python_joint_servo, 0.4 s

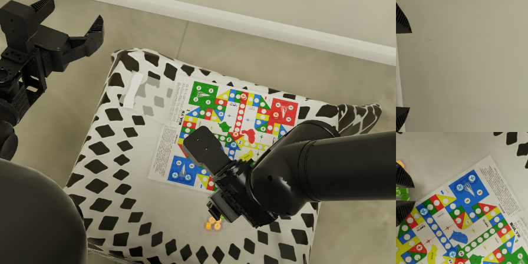R joints -85 -29 139 -101 -96 22 -20, 321 -120 44, 13 20 -97, 84 -55 0, 18. L joints -1 10 -5 -89 8 10 -3, 578 218 184, 95 -14 -27, -15 -99 0, 94. Camera 95 -131 967, 35 9 -93, 25 -97 0
right.servo_j([-1.478, -0.510, 2.427, -1.765, -1.670, 0.377, -0.356])
right.gripper.move(0.018)
left.servo_j([-0.018, 0.174, -0.092, -1.552, 0.142, 0.178, -0.054])
left.gripper.move(0.094)

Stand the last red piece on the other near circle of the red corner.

right.servo_j([-1.475, -0.379, 2.393, -1.678, -1.781, 0.532, -0.366])
